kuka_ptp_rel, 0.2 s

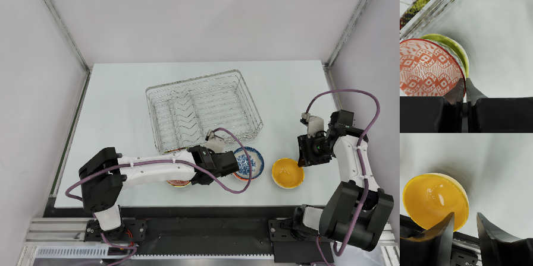R joints -19 72 49 -54 -19 -29, 212 -338 92, 31 24 -92, 25 -95 -16, 31. L joints -70 101 73 -56 -33 -46, 175 37 92, 55 10 -83, -28 -91 -30, 3. Camera -176 -5 945, 51 3 -86, 1 -100 -3

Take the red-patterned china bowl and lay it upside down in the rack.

R: PTP_REL {A1 0.59, A2 1.23, A3 3.11, A4 -2.74, A5 -6.50, A6 2.73}
R: GRIP(38.1)
L: PTP_REL {A1 0.05, A2 -3.96, A3 0.86, A4 -0.13, A5 1.18, A6 0.26}
L: GRIP(0.0)
